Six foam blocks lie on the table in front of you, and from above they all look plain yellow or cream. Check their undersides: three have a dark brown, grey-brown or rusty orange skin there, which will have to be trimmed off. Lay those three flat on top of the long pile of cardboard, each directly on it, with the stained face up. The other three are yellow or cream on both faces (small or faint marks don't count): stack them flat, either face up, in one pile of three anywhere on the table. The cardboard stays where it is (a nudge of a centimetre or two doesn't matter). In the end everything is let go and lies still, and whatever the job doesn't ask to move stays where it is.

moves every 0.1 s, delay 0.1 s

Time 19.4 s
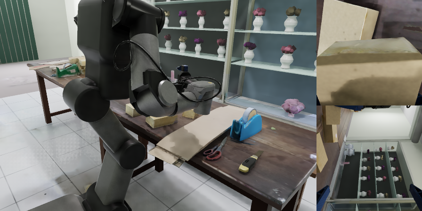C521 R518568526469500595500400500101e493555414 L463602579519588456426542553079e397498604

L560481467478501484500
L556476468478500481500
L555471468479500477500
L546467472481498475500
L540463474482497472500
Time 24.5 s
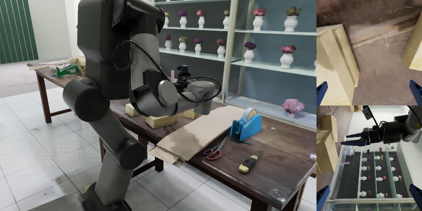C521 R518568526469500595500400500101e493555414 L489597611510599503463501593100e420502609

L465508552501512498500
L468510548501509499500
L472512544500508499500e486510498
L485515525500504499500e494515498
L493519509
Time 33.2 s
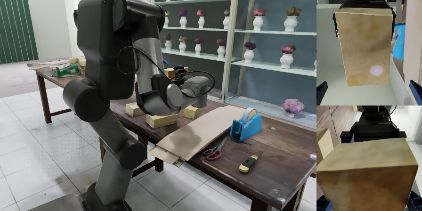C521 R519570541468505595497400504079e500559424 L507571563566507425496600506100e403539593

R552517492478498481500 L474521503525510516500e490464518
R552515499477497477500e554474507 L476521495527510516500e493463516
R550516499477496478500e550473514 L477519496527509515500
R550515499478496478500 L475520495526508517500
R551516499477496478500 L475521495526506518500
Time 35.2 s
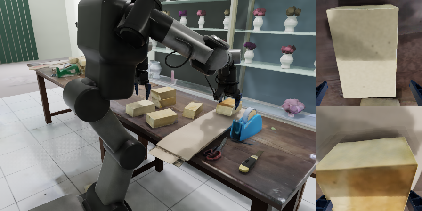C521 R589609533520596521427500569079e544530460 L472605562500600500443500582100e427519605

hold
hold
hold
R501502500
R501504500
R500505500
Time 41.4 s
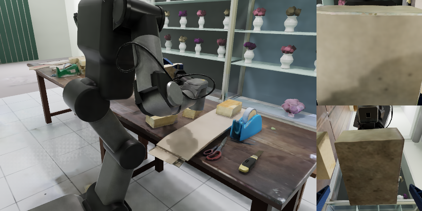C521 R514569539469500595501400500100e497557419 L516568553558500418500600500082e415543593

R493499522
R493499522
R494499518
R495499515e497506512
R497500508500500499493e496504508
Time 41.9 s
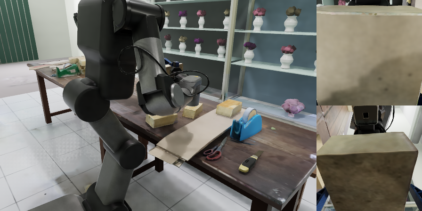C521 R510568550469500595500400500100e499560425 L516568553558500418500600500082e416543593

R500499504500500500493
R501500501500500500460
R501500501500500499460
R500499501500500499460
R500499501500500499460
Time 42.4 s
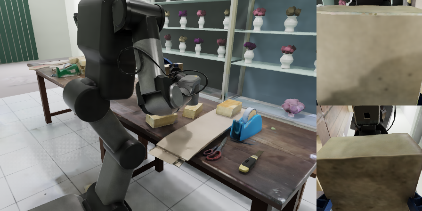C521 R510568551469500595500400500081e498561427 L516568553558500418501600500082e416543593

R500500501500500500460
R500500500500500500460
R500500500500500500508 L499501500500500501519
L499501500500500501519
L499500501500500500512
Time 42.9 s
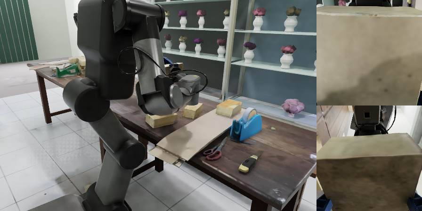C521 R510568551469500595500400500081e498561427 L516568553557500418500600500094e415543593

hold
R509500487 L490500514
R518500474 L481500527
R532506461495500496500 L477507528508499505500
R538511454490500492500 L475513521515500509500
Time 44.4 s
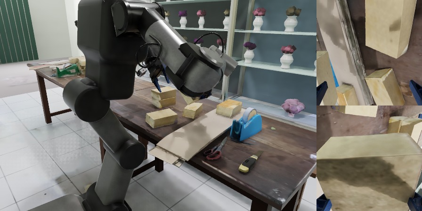C521 R541584519482569570449433554082e526534410 L504587544535577447460563566100e423515606

R529517477477496479500 L500518466528505515500
R528517477477496479500 L500517466528505515500
R527520477477496480500 L500521467526505515500e592509448
R527522478477496480500 L500524468526504515500
R519527485483497486500 L500523480516503509500
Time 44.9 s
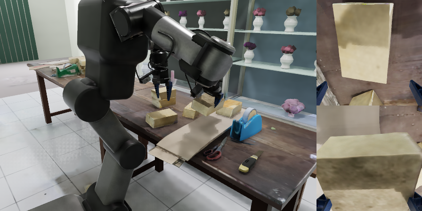C521 R556595506510594534430482569082e535528416 L502599530506599490452512587100e460519592

R511532492490498491500 L500520491506502503500
R504530495495499496500e503503507 L500513501e510488494
R498524498e503498504 L498504498e510480497
R501516498 L501499503
R501511498
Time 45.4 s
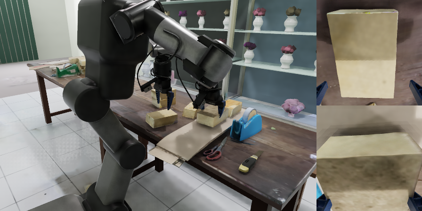C521 R560608503520595522427500568082e537531422 L502605526501600500453500588100e474517580

R500506499 Le504489499
R499503498500501501508 Le504489499
R499503498
R499503498
R499502498
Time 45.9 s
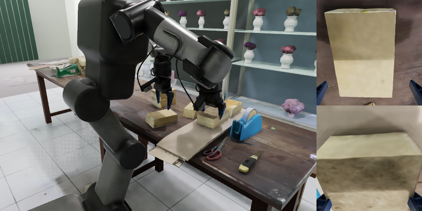C521 R560610503520595522427500568082e537531422 L502605526500600500453500588100e475514580

R499502498
R499502498
R499502498
R499502498
R499502498
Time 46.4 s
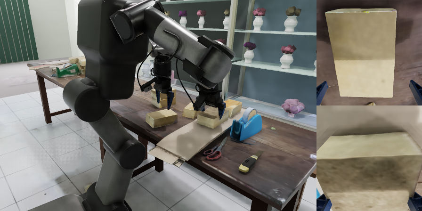C521 R560610503520595522427500568082e537531422 L502605526501600500453500588100e475514580

R499502498499500500519 L500506498
R499502498499500500519 L501512497
R499501499499501501511 L502518496500499500500
R500499499 L502522496500498501500e505504490
Re504493500 L500522497e505504491
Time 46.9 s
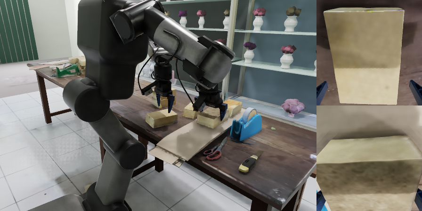C521 R560610502520596521427500569100e537531423 L503611525500600500452500588100e475517578

Re505492500 L501520500
L500520500
L499521500
L499517500
L499514499
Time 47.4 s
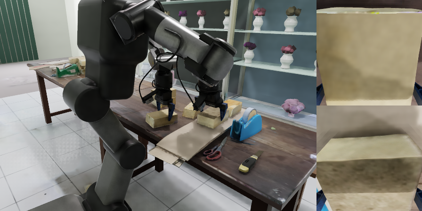C521 R560610502520596521428500569100e538530423 L503621525500600500451500587100e476520575

L500508499
L499504499
Re504493500 L500501499500500499460
Re504492500 L500501499500500499460
L499501499499501500460
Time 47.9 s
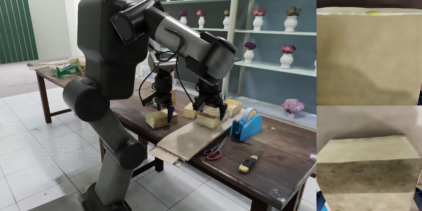C521 R560610502520596521428500569100e538529423 L503623525500600500451500587088e476522574

L499501499499500500460
L500501500500500500460
L500501499500500500460
hold
hold
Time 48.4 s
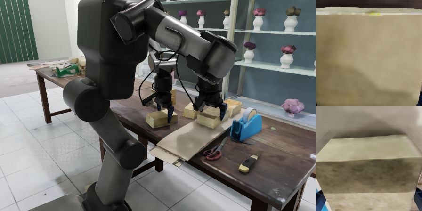C521 R560610502520596521427500569100e539528423 L503623525500600500452500588087e476522575

hold
hold
R500483500 L499485500500500500508
R500466500 L499470500
R495452508508499505500 L505453503493499497500
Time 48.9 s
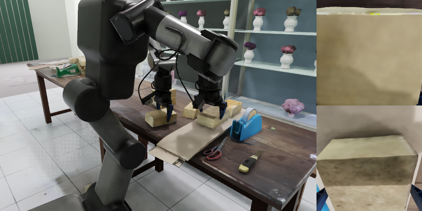C521 R559606502519596520428500569100e539526422 L502620525500600500452500587087e474520577

R487447513514499512500 L507445507487498495500
R483459514518501518500 L509454515480496493500
R478474517522501522500 L509466516473495491500
R477483515522502524500 L508475521472493491500e429504546
R477485514521502525500 L508476521472493490500e430509533
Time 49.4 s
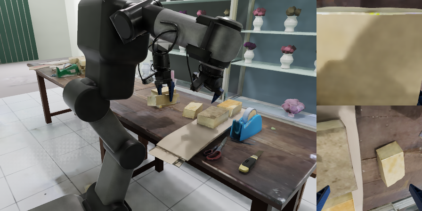C521 R548585511489586550433457560100e538516413 L506598530511594467450534580088e457511597

R477485515522502525500 L508476520472494489500
R475485517522502525500 L508476523473493488500
R475485517522502525500 L509476523474493486500
R474484517523501525500 L509476523475493484500
R474484517523501526500 L508476523476493482500
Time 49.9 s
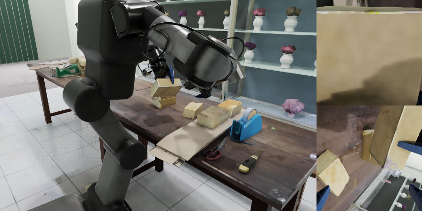C521 R534576520458547578463413533100e529529410 L511584539534561428461578548088e427519605

R474483518522501526500 L508476523477493481500
R478486516519501522500 L508476522477494481500
R483489513515501517500e477532520 L508476522478494480500
R492495506508501509500 L507480518482494483500e496538475
R498498502503500503500 L506484515486495487500e502531478
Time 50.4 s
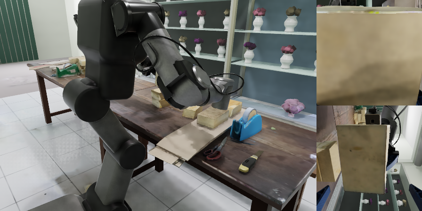C521 R523568527450502586499400501100e518548418 L515571550554513417491599510088e415537597

R501500500 L504491508492498492500
L502497503497499498500
hold
hold
hold
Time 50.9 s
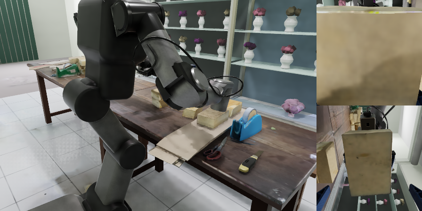C521 R523568528449500586500400500100e517550419 L516568553558500418500600500088e415543593

hold
L498503506507500504500
L497507513513500509500
L496509520520501513500
L495511524524501516500
L495510526525501516500
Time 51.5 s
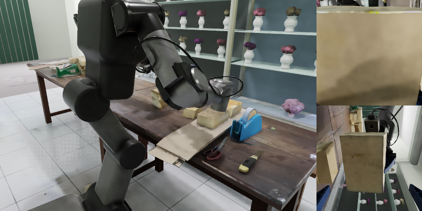C521 R523568528449500586500400500100e517550419 L515572559556526421484597520088e414533599

L494511526525501516500
L495511526526501516500
L495510526526501516500e516469509
L495509527525501516500e520476506
L496509527525502516500
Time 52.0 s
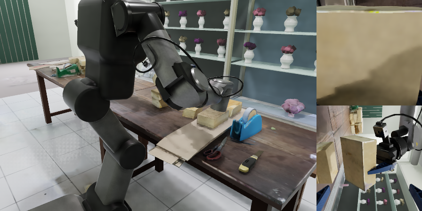C521 R523568528449500586500400500100e517550419 L511578573540573444457569558088e419513607

L496509527525502517500
L497509526525502516500
L497512526525501516508
L496514526525501516500
L498521520519502513500
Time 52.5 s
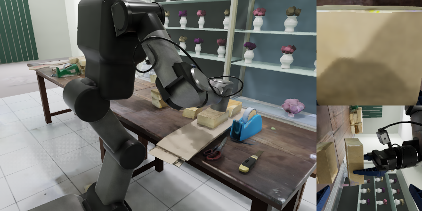C521 R523568528449500586500400500100e517550419 L508585588512598483443520579088e434506607

L499528515514501509500
L498528508507500505500
L499522501e509501497
L500516501e506497498
L499510501
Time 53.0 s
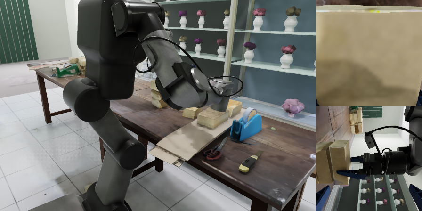C521 R523568528449500586500400500100e517550419 L507597593501600499442501582089e444508604

L500505500
L500502500
hold
hold
R503506503494499494500 L500501501501500500514
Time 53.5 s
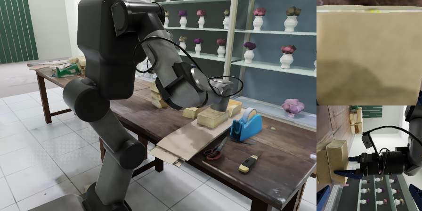C521 R523568528449500586500400500100e518549420 L507598593501600499442501582089e445508604

R506512506489498487500 L500500501501500500512
R508517510485496480500 L500499500500500500507
R509521512482494476500
R511520513481494474500 Le503492500
R511520513481494474500 Le504490500
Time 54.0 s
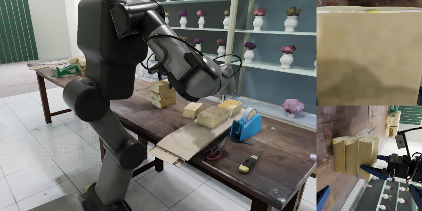C521 R527577532451536579471407524100e528541421 L507598593501600500442501582100e445507604

R510520513481493474500e529479524 L500498502
R511519514481493474500e526483532
R511518515482493475500
R510518515482493475500
R510519515481493475500
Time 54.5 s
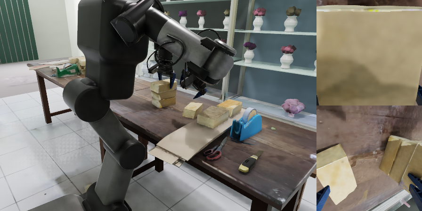C521 R534589538471580553432444548100e541531436 L507598593500600500442500582100e446505604

R509519516481493475500
R511522516481493474500
R510524515481493475500 Le503493499
R505523510488495485500 Le504492499
R501521506495498493500e499492522
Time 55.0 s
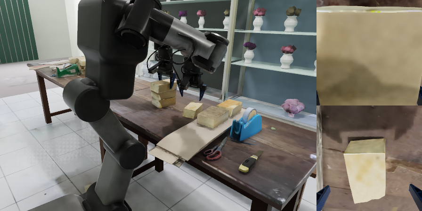C521 R540601544506598521413495550100e544528463 L507598593501600500442501582100e446504604

R503514500498500497500e502491508
R502504499
hold
hold
hold
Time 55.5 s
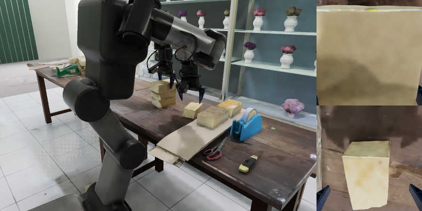C521 R540606545510598518413500549100e544526468 L507598593500600500442500582100e447503604

hold
hold
R502505502
R503511504500499500500
R503518506
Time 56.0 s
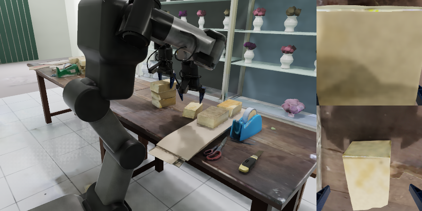C521 R541607546510598518413500549100e544527468 L507598593501600500442500582100e447503604

R503522506500498500500e496502509
R502522505e496502508
R503520503
R502520504
R501521503
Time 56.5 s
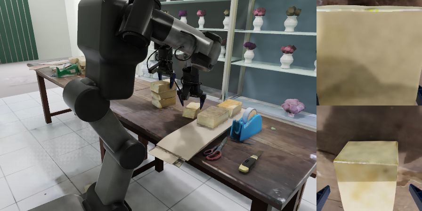C521 R543617549510598519412500547100e541529472 L507598593501600500442500582100e447503604

R501518502
R500514501
R500508500500500500478
R499504500500500501478
R499502500500500500460
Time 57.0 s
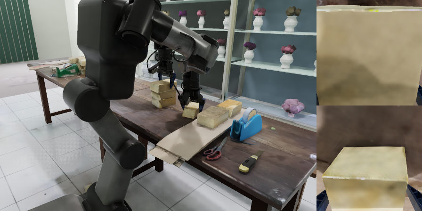C521 R543623550510598519412500547085e539532474 L507598593501600500442500582100e447503604

R499502500500500500460
R499501501500500500460
R499501500500500500460
R499501500500500500460
hold
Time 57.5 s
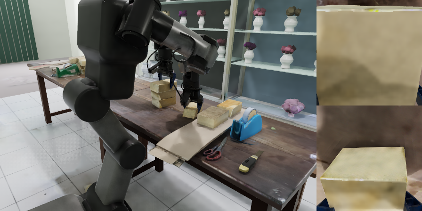C521 R543623550510598519412500547066e539532474 L507598593501600500442500582100e447503604

hold
R499485500500500501508 L500483500
R499469500 L500466500
R497451502505502504500 L504454498492499493500
R491441502509503509500 L505451495485498486500
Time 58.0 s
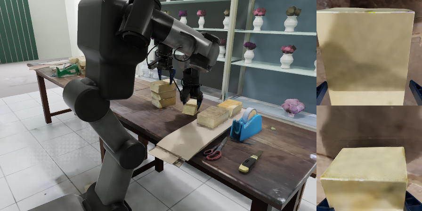C521 R542616549508598519412498547066e541529471 L507589592502600497442503582100e443499605

R485449500514505515500 L503464496480496481500
R480460501519507520500 L502478493476496478500
R476470496520507523500 L497487493475495479500
R476471496520507522500 L495488492475495479500
R477471496519508522500 L490489487475495479500
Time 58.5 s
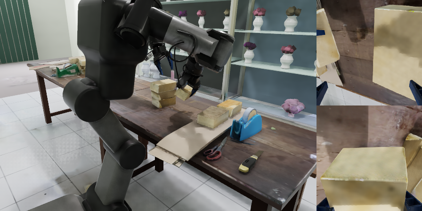C521 R531593550480586548424456548066e546527450 L509573587537584460450555567100e419497608

R476471496519508523500 L485490486474495480500
R477472496519508523500e479521458 L479491481474495480500e458529490
R476472495519508523500e473525462 L476490479474495480500e459534486
R476471496519508523500 L471490474474496480500
R476472496519508523500 L470490474474495480500
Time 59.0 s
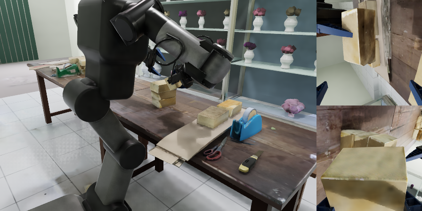C521 R517577549460549577457415532066e536536430 L501566577565536434478593530100e398509604

R476471496519508524500 L473492478477496484500
R476472496519508524500 L478494483482496487500
R481476497516507520500 L489497492491498493500e489521486
R484481497513506517500 L496501498497499499500e495510493
R492490499507503509500e472515500 L501499502
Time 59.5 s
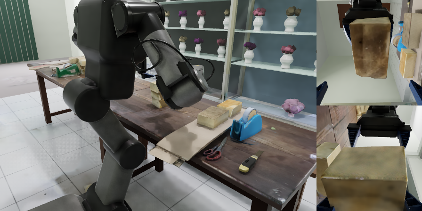C521 R506563548459505591495400503066e516551421 L491562568573500432500600500100e388523596

R498498499501501503500
R503499500
hold
hold
hold
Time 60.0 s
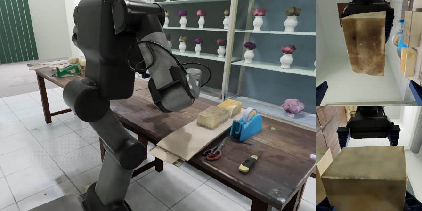C521 R504561548461500592500400500066e512553421 L491562568573500432500600500100e388524596

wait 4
R503509500495498495500
R506517501489496490500
R510525501483493484500
R512530502479491480500
R514531502478492479500
R514531502478492479500e540469529
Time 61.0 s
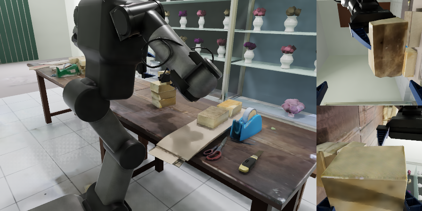C521 R509574548457535583476407527066e529542425 L491562568573500432500600500100e388524596

R514531502477493479500e530478535
R515531503477496479500
R514530504478499479500
R513531504477500479500
R512531504477502480500
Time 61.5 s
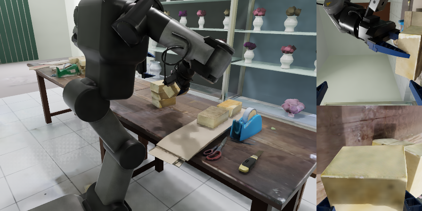C521 R518592548475580555446442560066e542532443 L491562568573500432500600500100e388524596

R512530504478505480500
R512533503478506480500
R511536503478506480500
R508538502483504486500
R504538501489502491500e484499536
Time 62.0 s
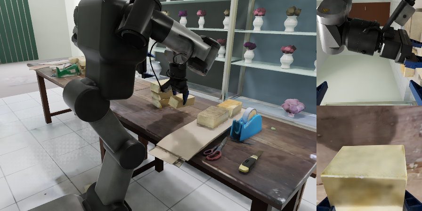C521 R526609549511598519441490580066e539533472 L491562568573500432500600500100e388524596

R503532498494502495500e492497520
R501524499
R500517499
R499512498
R499506499e501497502
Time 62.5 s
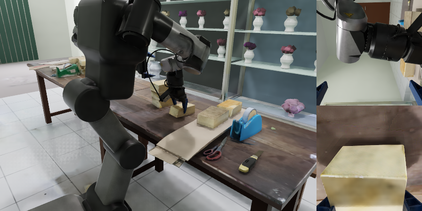C521 R527622549517598512443500582066e534534481 L491562568573500432500600500100e388524596

R499503498e502495502
R499501499
R499502498
R499502499
R499501499
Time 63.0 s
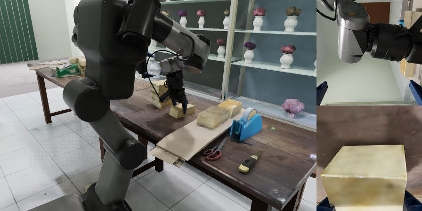C521 R527623549517598512443500582066e534533481 L491562568573500432500600500100e388524596

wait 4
R499501499500500501535
R500500499500500501535
R501499499500500500522
R501498500
R501483501e509484503 L507504497506501506500
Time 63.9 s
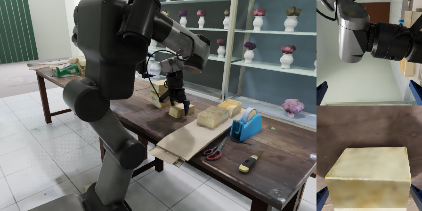C521 R526623549516598512443500582100e535532481 L491562568573500432500600500100e389522596

R502467501e514474503 L515507494512503512500
R510452495 L522507491518505517500
R514446487 L527510489522505522500
R526457472 L529510488524506522500
R533471460e527465456 L527510488522507519500
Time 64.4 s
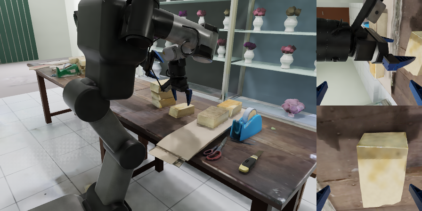C521 R529605543516598511442500582100e543521477 L501568565563540434469591527100e397510603

R523487471e517471472 L519504493516505511500
R524486471 L520508492516505510500
R514489481 L515510494512503509500e531497505
R524487471 L522511490517505512500e547499503
R527483461 L527525489523505519500
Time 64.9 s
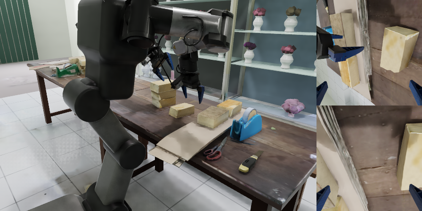C521 R541598528517598512442500582100e550509459 L510574561545572447451570552100e419501607

R539479450 L537529485528507520500
R537479451 L537532484529508519500
R537479451 L535535484528507519500
R530482459 L530538487524506516500
R525485467 L526541489521505514500
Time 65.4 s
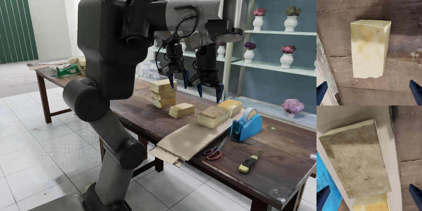C521 R558588504516598511442500581100e551498435 L526592554510598485441518579100e462503595

R513492484 L514535495512503508500
R505496496 L505526497504501502500
R500498502 L499514504
R500498502 L498505501
R500499502
